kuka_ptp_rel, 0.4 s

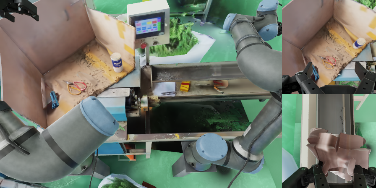R joints -107 -109 -85 -70 71 71, 554 -729 151, 0 -34 -94, -100 1 0, 48. L joints -46 -66 -78 -105 69 40, 390 396 511, 48 -3 -87, -1 -100 2, 87. Camera -175 -26 860, 53 0 -85, -2 -100 -2

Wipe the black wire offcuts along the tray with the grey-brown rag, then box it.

R: PTP_REL {A1 5.95, A2 3.59, A3 -9.34, A4 4.16, A5 -3.31, A6 6.11}
R: GRIP(10.9)
L: GRIP(87.6)
